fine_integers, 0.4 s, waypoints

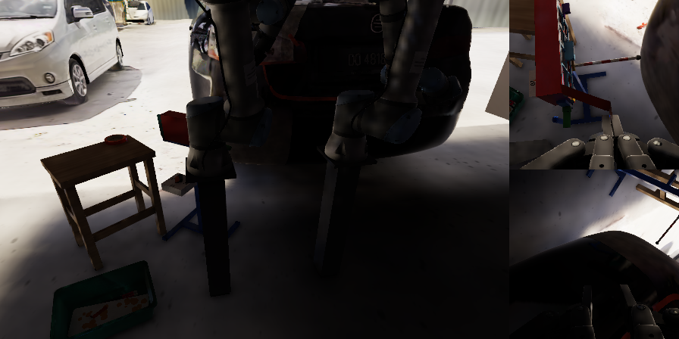R 174 -450 665, 55 59 -59, -11 75 65, 27. L 319 59 859, 33 39 -86, 70 -71 -6, 2. Camera -888 276 1096, 85 -18 -49, -20 -98 0
17447,-44968,66536,1436,23722,9315,2671,31927,5908,85882,-26042,-10476,-6807,226

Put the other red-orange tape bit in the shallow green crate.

17444,-44960,66534,1445,23729,9299,2626,37041,22089,78517,-21595,-15251,-5000,0
